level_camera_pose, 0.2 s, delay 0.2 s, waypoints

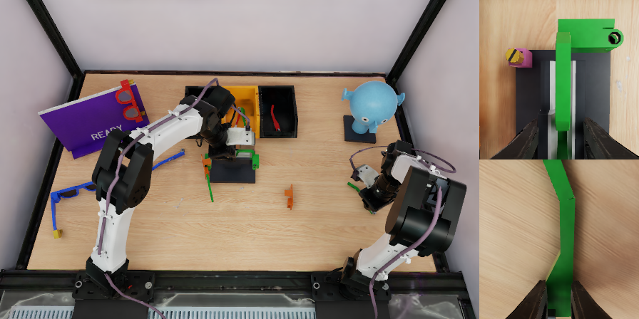R 395 951 396, 0 100 0, 86 -1 51, 17. L -10 882 525, 40 92 1, 0 2 -100, 30. Camera 964, 1 87 50, 100 -1 0
R599738349500600500586499551017 L497721381540592501500502400030

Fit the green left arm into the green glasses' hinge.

R598734349500600499586500551000 L502717378545589502497503400020
